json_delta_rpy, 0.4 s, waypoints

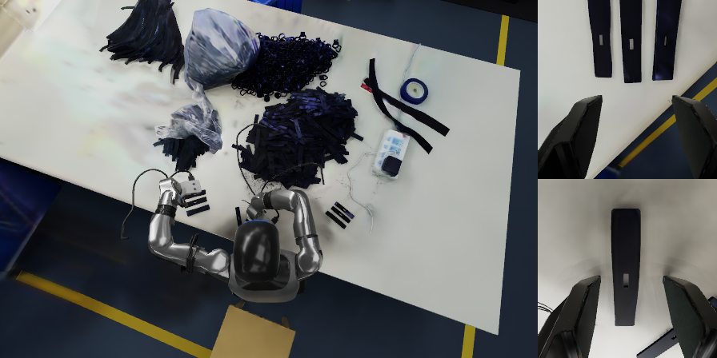R 189 33 14, -2 0 -100, -73 69 2, 43. L 263 313 96, 0 -1 -100, -96 -28 1, 50. Camera -14 -26 1133, 32 0 -95, -2 -100 -1

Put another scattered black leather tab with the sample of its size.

{"right": {"position": {"x": 1.4, "y": -1.3, "z": -4.8}, "rotation": {"roll": -0.7, "pitch": -0.5, "yaw": 0.4}, "grip": 0.07}, "left": {"position": {"x": 0.0, "y": 0.1, "z": -0.1}}}
